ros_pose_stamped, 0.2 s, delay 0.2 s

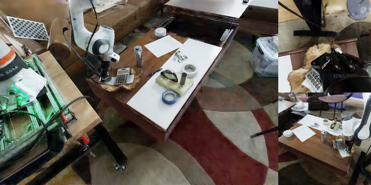R 310 102 74, -39 4 -92, -3 100 5, 2. Camera 159 -586 726, 32 53 -79, 77 -62 -10
pose: {position: {x: 0.3098, y: 0.1019, z: 0.0744}, orientation: {x: 0.018, y: -0.979, z: -0.024, w: 0.200}}
gripper: {position: 0.0024}

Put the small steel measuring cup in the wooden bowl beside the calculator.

pose: {position: {x: 0.3124, y: 0.1044, z: 0.0628}, orientation: {x: 0.017, y: -0.980, z: -0.027, w: 0.198}}
gripper: {position: 0.0001}
